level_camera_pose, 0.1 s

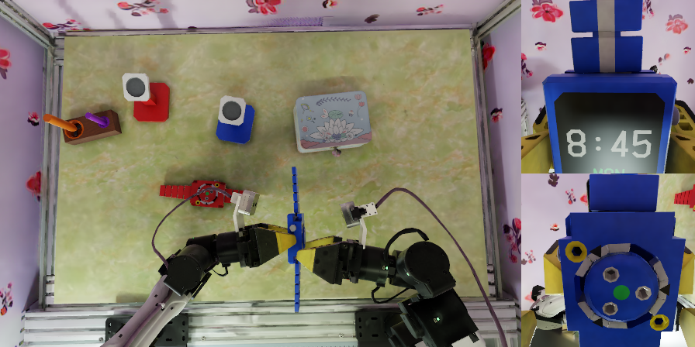R 77 584 -83, -97 19 15, 20 98 0, 92. L 57 597 -61, 96 -20 18, -20 -98 1, 66. Camera 862, 0 100 9, 100 0 0
R519646229403519515520598500092 L514649235596480518480402501066

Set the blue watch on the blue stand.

R523647229404518521519598501093 L514648235596480518479402500052
